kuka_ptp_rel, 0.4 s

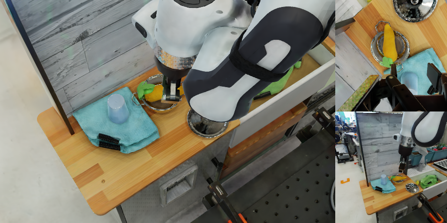R joints -4 38 9 -122 -32 169 -22, 583 93 153, 17 0 -98, -82 55 -14, 47. Camera 196 341 928, 38 -24 -89, -54 -84 0

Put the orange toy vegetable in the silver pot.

PTP_REL {A1 -0.15, A2 0.16, A3 0.10, A4 0.22, A5 -0.14, A6 -0.07, A7 0.06}
GRIP(46.4)
